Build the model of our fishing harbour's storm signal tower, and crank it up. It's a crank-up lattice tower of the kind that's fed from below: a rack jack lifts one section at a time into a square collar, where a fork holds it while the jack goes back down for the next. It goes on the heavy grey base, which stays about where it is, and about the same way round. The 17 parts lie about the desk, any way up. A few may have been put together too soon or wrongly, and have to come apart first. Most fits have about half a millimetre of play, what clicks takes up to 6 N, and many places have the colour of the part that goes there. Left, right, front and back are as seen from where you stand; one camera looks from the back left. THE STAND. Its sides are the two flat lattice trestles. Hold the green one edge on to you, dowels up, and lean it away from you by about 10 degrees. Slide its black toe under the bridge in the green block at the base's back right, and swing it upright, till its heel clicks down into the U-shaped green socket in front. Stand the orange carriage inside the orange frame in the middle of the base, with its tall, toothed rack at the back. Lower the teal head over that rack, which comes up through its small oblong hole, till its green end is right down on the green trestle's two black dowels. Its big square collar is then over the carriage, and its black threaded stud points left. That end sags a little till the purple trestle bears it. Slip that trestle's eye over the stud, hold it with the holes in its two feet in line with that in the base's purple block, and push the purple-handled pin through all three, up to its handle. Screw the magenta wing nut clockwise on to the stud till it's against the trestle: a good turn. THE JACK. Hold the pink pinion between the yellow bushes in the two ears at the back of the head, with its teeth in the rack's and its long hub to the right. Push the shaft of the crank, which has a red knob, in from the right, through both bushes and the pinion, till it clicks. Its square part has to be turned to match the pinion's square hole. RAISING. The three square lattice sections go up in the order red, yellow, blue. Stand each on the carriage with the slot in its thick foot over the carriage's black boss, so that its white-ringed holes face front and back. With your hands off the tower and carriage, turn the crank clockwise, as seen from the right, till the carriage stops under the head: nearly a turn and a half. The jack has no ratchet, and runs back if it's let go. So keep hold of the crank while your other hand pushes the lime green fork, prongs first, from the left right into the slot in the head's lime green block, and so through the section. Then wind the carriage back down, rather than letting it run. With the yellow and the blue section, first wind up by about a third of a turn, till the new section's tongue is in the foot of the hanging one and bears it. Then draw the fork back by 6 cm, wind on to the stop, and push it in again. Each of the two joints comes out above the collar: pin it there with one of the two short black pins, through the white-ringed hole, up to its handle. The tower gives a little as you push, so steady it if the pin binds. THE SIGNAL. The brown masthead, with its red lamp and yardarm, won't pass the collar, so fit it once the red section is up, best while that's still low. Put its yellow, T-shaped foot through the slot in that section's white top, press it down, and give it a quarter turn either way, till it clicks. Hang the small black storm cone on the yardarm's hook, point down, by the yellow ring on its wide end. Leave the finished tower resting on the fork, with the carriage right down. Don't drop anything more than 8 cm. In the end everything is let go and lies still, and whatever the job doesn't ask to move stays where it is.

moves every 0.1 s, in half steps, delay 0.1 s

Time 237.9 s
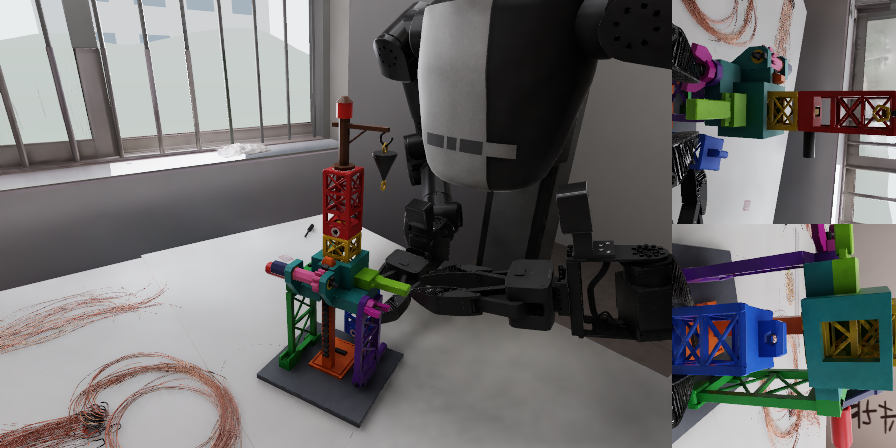C522 R513606395432527431429500570043e567551516 L530574369416524549550499586036e652508337

hold
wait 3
R486500483498488501490
R472500468498474501490
R453498461500466503490e408518516
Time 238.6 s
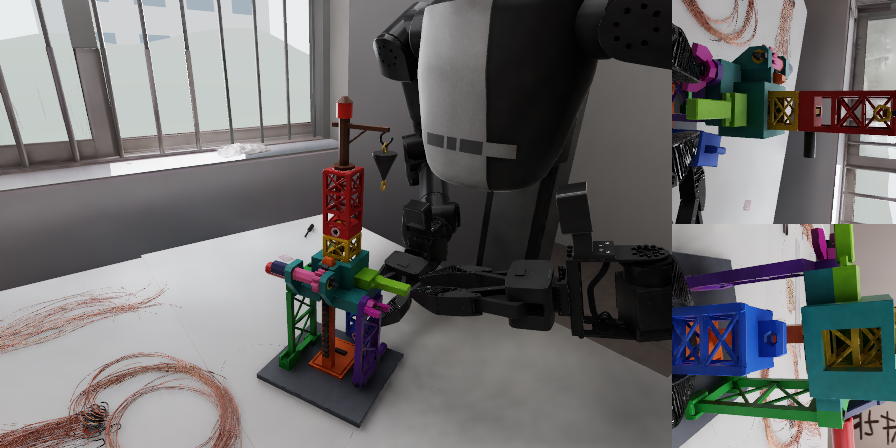C522 R513607392437527427424501565043e564551516 L530574369416524549550499586036e652508337

R446494457500464503490e397518510
R457490460498478504490
R470494468500494503490
R485508486
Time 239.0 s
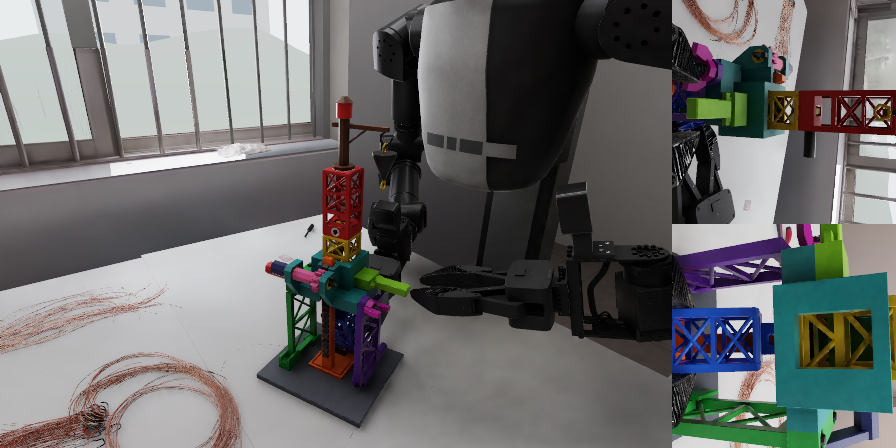C522 R505605384452526416413500550044e550554517 L530574369416524549550499586036e652508337

R489506494
R500500500500500500490
R500500500
R505502509
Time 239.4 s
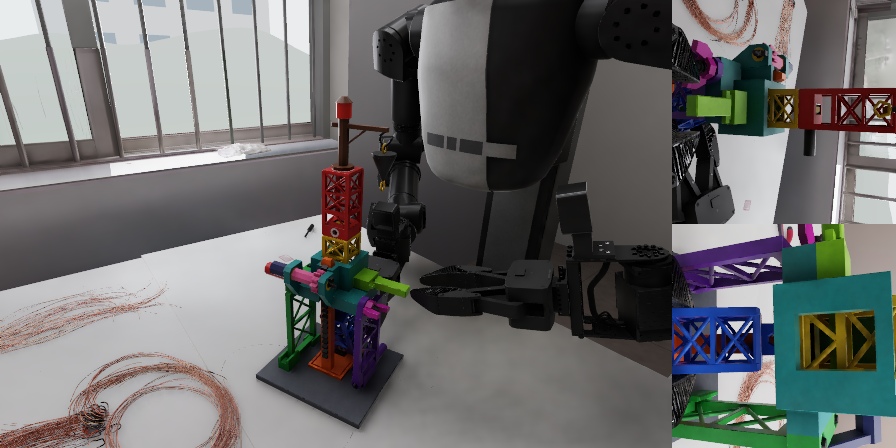C522 R505606383452526416413500550043e550555517 L530574369416524549550499586036e652508337

R504502507
R502502506
hold
hold
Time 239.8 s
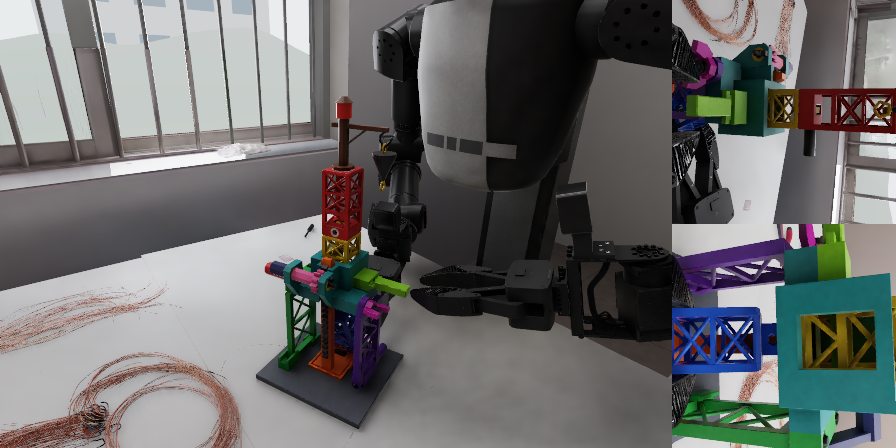C522 R505606384452526416413501550043e550554517 L530574369416524549550499586036e652508337

R500496503500500500507
R498494504498500501500
R498492504497500503500
R498496504
